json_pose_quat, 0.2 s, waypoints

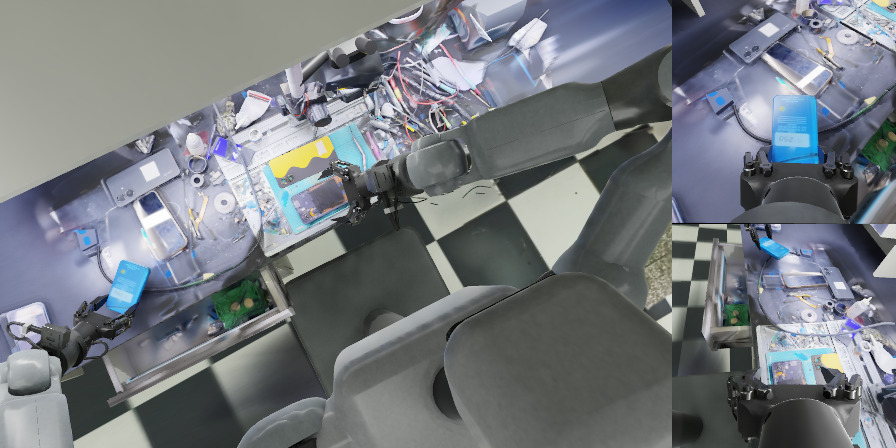R 361 20 160, 22 56 -80, 98 -14 17, 89. L 377 533 51, 36 -34 -87, -69 -73 0, 66. Camera 186 84 1144, 12 -6 -99, -44 -90 0
{"right": {"position": [0.361, 0.020, 0.160], "rotation": [0.140, -0.698, -0.642, -0.286], "gripper": 0.089}, "left": {"position": [0.377, 0.533, 0.051], "rotation": [0.096, 0.898, -0.358, 0.238], "gripper": 0.066}}

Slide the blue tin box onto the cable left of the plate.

{"right": {"position": [0.362, 0.020, 0.161], "rotation": [0.139, -0.697, -0.643, -0.286]}, "left": {"position": [0.378, 0.544, 0.045], "rotation": [0.095, 0.897, -0.359, 0.239], "gripper": 0.045}}
